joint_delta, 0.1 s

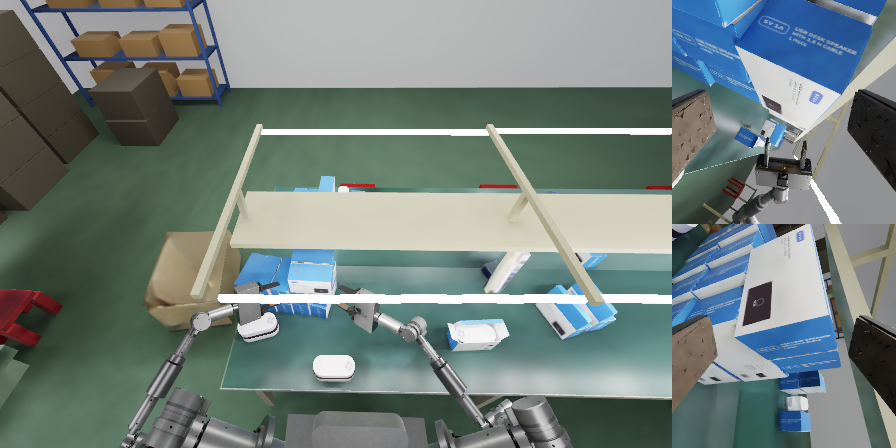R joints 115 -99 -105 -94 48 34 -99, 490 33 297, 58 78 -22, 38 -3 92, 78. L joints 86 81 -90 -106 -83 46 -61, 501 300 294, 53 -79 -31, 47 -3 88, 77. Camera -63 32 1364, 66 2 -75, 2 -100 -1

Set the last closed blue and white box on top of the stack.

done
